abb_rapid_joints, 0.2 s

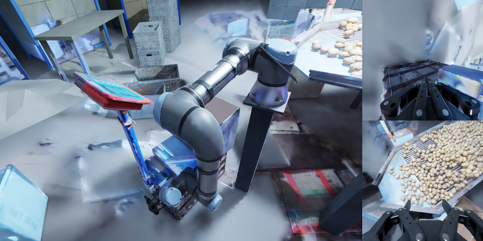R joints -71 -54 -112 -77 82 15, 379 -299 419, 47 1 -88, 4 -100 1, 88. L joints 80 -187 -83 -7 55 6, -433 615 -505, 20 54 -81, 18 80 58, 0. Camera -751 167 503, 60 45 -66, 54 -84 -8
T_ROB_R: MoveAbsJ [-70.9,-54.4,-112.3,-76.8,81.9,14.8], vmax, fine, tool0;
T_ROB_R: g_MoveTo 87.6;
T_ROB_L: MoveAbsJ [80.0,-187.5,-82.7,-7.4,55.3,6.4], vmax, fine, tool0;
T_ROB_L: g_MoveTo 0.0;

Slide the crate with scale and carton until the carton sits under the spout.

T_ROB_L: MoveAbsJ [79.1,-187.8,-84.7,-5.7,55.1,5.9], vmax, fine, tool0;
